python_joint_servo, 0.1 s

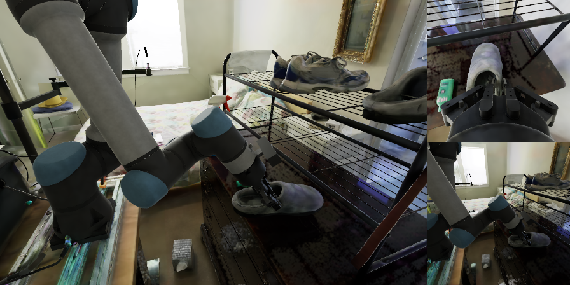R joints -219 -75 136 -183 -74 -24, 520 -168 83, 56 -11 -82, -20 -98 0, 18. Camera 268 -540 473, 22 87 -45, 97 -26 -3
arm.servo_j([-3.831, -1.311, 2.375, -3.187, -1.297, -0.413])
arm.gripper.move(0.018)

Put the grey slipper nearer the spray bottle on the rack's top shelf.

arm.servo_j([-3.912, -1.446, 2.509, -3.166, -1.255, -0.485])
arm.gripper.move(0.000)
